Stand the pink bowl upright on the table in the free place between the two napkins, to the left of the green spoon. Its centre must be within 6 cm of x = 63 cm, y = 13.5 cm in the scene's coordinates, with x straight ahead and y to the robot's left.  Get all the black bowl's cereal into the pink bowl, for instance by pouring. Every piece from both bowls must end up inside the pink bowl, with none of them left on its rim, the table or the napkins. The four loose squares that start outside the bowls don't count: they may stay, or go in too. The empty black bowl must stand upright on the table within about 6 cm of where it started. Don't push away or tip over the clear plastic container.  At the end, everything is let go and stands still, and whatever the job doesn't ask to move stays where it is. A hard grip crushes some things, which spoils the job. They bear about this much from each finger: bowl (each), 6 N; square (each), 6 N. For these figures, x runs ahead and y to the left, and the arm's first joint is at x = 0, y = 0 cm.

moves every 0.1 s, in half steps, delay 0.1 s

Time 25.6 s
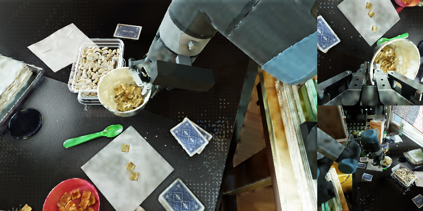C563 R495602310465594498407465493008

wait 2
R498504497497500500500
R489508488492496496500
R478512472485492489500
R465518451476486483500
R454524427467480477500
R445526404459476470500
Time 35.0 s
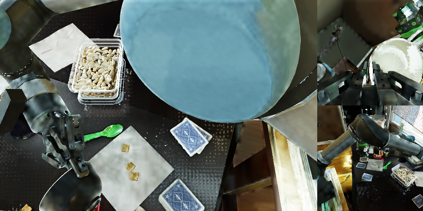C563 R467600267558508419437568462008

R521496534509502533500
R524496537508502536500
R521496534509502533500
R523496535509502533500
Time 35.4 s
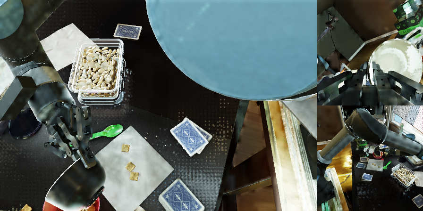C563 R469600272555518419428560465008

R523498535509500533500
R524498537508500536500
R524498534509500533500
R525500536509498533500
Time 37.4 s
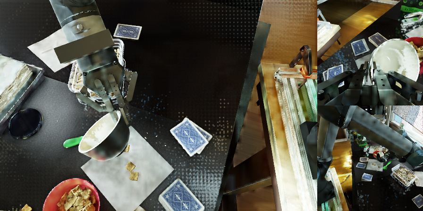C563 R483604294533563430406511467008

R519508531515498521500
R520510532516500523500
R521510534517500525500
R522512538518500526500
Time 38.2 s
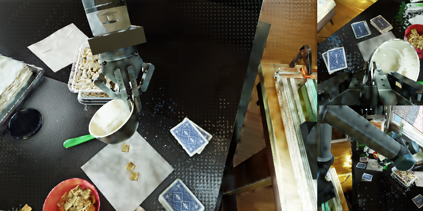C563 R488608303519578440406497467008

R523516535521498529500
R523518535522498531500
R521520537524498530500
R519518533521500527500
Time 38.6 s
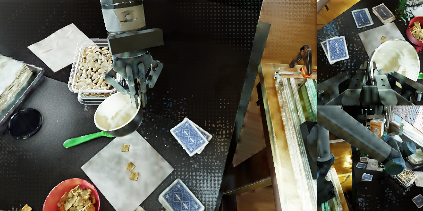C563 R491611308508585448407488466008

R519518533522500528500
R519520533521500529500
R519522533523500533500
R517518527520498528500
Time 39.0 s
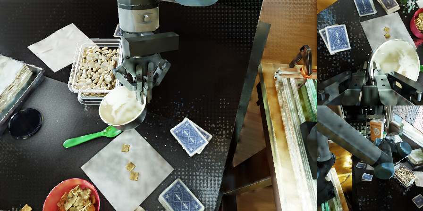C563 R493614312498590456409480465008

R516520526521498529500
R516520526521498529500
R515522524524498530500
R512520521518498526500
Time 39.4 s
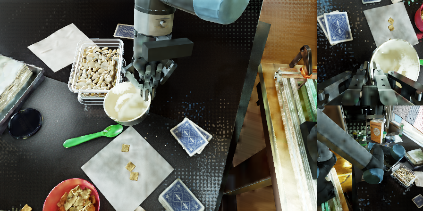C563 R495616316489592463411474462008

R510520517515500521500
R508520514510500515500
R508522511507500510500
R507522510505500507500
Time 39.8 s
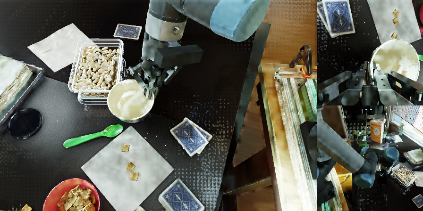C563 R496619318480593469414469460008

R506522508503498505500
R505520507
R505520504
R505518504
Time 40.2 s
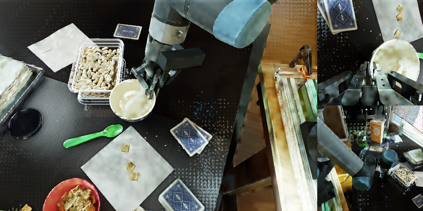C563 R497622320479593471415468460008

R504516502502500503500
R504516502
R504514502
R504512502
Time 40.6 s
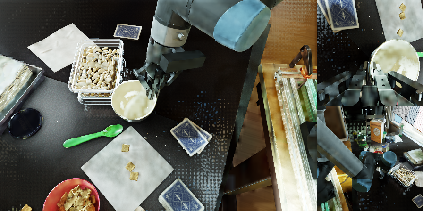C563 R497624320478593471415467459008

R504512502
R503510500
R503510500
R503508500
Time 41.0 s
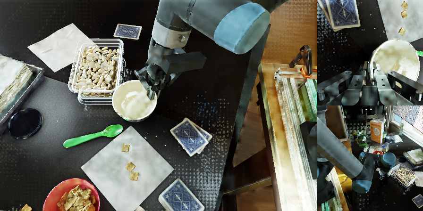C563 R497625321477593472415467459008

R503508500500498503500
R503508500
R503508500
R503508500
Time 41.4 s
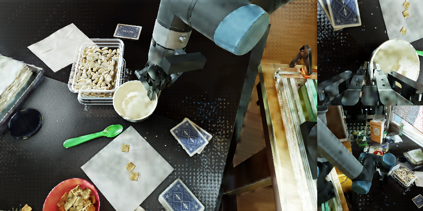C563 R498626321477593472415467459008

R503508500501500502500
R502508499
R502508499
R502506499501500502514
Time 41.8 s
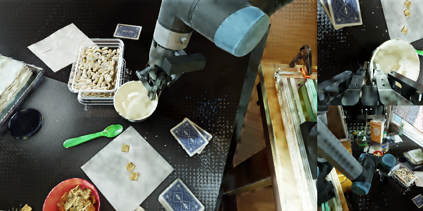C563 R498627322477593472415466459008

R502506499501500502514
R502504499501500502514
R502504496500500500514
R502502496
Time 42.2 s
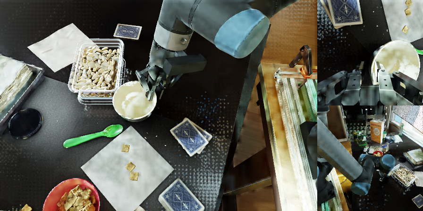C563 R498627322476593472415466459021

R502502496
R502502496
hold
R511460509
R521420522
R531378522500500500540
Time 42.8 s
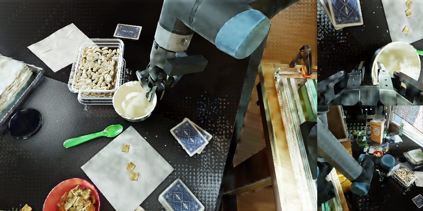C563 R499626322476593472415466459022

R538348520501500502540
R544332513501500502540
R546322507501500502540
R537362503501500502540
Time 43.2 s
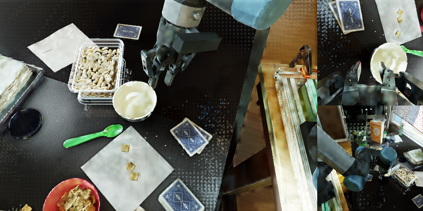C563 R504608323477593471415466459049

R524402503501500502536
R514440502501500502523
R505466504501500502522
R502480506501500502511
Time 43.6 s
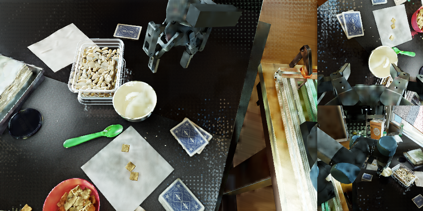C563 R507598323477593471415466459079

R499486506
R497490507
R496494505
R497498502
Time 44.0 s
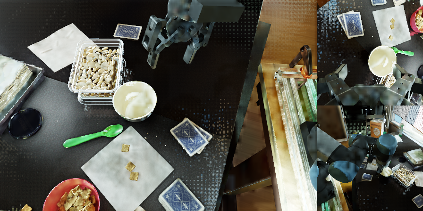C563 R507596324476593472415466459084

hold
hold
hold
hold
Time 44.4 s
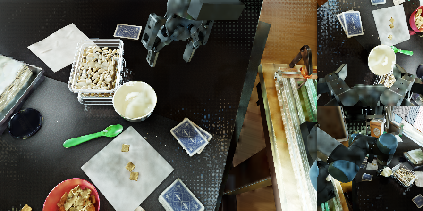C563 R507596324476593472415466459084

hold
R502504499
R502504499
R500502497
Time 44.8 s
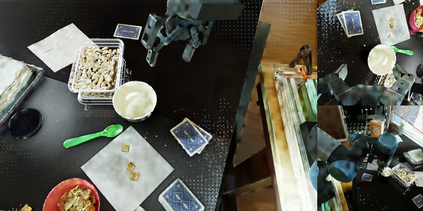C563 R506596324476593472415466459084

R500502497
hold
hold
hold
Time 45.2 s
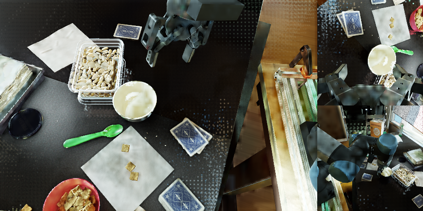C563 R506596324476593472415466459084

hold
hold
hold
hold
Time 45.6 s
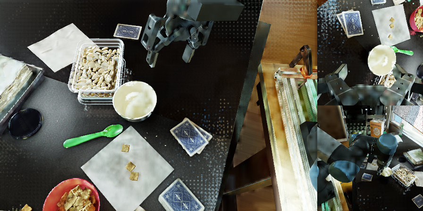C563 R506596324476593472415466459084

done
